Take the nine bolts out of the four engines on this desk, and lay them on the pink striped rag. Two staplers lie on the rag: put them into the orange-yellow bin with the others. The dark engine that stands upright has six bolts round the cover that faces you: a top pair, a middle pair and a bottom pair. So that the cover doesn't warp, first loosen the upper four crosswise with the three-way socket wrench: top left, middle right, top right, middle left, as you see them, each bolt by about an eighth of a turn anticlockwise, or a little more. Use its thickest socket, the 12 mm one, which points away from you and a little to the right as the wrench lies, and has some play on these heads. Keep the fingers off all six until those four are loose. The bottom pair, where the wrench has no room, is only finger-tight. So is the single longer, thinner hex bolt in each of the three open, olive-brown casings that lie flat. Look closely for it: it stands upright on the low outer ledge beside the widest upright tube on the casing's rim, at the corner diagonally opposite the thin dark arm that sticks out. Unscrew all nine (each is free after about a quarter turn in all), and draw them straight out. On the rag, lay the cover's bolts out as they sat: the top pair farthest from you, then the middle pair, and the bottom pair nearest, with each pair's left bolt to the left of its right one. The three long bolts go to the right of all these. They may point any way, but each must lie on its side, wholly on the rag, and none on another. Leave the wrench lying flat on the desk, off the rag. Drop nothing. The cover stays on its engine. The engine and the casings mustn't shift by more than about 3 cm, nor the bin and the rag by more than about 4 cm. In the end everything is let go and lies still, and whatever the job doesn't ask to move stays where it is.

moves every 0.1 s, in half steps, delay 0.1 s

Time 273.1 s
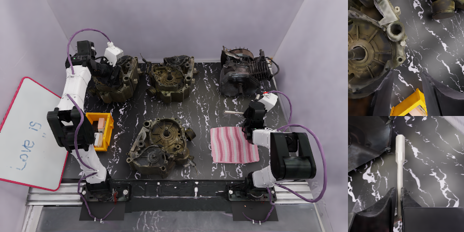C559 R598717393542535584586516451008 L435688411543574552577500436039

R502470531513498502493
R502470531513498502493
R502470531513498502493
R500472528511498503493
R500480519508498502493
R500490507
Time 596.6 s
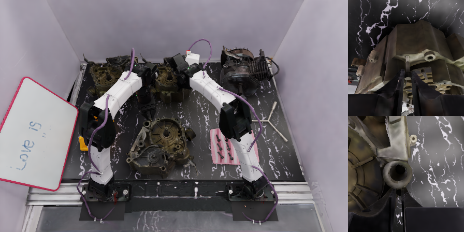C559 R517708422516573566597501475009 L474704370501600497595500533009

R500500500499468498492
R496500498500456500492
R496500498499450503492
R496500498498444501492
R496500498500442500492
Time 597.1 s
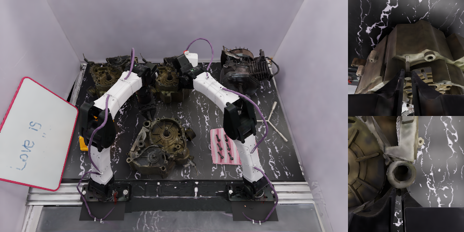C559 R516708422502573568600500496009 L474704370501600497595500533009

R496500498499440498492
R495498496500440500492
R495498496500440500492
R495496496502440499492
R495492496502440499492
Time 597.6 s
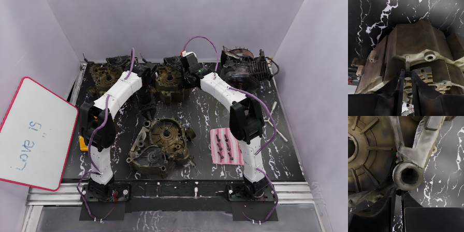C559 R516708422480574565596501529009 L474704370501600497595500533009

R497492495502446499492
R497490495503452501492
R497486495503466501492
R499482494503478501492
R500478496503488501492
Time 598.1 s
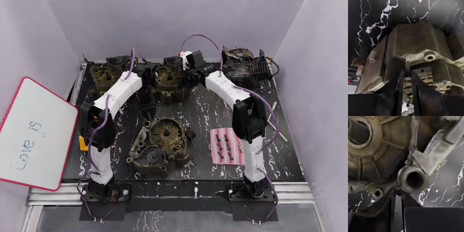C559 R515708421466574558586500550009 L474704370501600497595500533009

R502472496504494502492
R502472496
R502474496
R502472496
R502472496
R502474496
R502472496
R502474496
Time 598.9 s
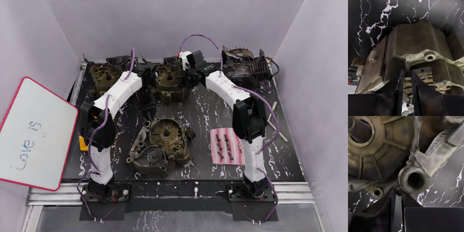C559 R515708421465574557585500552009 L474704370501600497595500533009

R501474497
R501476497
R501478497
R501478497
R501478497
R501478497
R501480497
R501480497
